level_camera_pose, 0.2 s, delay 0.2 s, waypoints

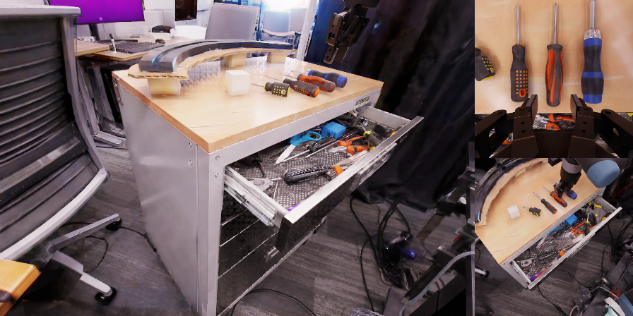R 249 92 611, -11 99 12, 75 0 66, 42. Camera 186, 4 56 83, 100 -8 0
R562523403489599512575500566042

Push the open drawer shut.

R565520400486598515575500566042
